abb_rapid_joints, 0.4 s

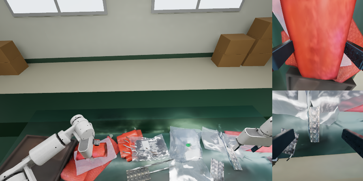R joints -67 35 70 -72 57 87 1, 395 -616 116, 0 -1 -100, -8 -100 0, 94. L joints -109 -88 137 -84 -15 95 37, 410 275 76, 0 0 -100, -99 -12 0, 85. Torso joints 368. Base. Camera 58 2 879, 75 1 -66, 0 -100 -1
T_ROB_R: MoveAbsJ [-67.1,35.0,70.3,-72.4,57.2,86.7,0.8], vmax, fine, tool0;
T_ROB_R: g_MoveTo 94.0;
T_ROB_L: MoveAbsJ [-109.0,-88.3,137.0,-83.5,-14.7,95.4,36.8], vmax, fine, tool0;
T_ROB_L: g_MoveTo 84.6;
Set_torso [368.0];
Set_base [0.0,0.0,0.0];

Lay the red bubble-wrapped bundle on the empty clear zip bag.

T_ROB_L: MoveAbsJ [-108.5,-88.6,137.0,-79.0,-14.0,91.0,37.7], vmax, fine, tool0;
T_ROB_L: g_MoveTo 69.7;
Set_base [-0.1,0.1,0.0];
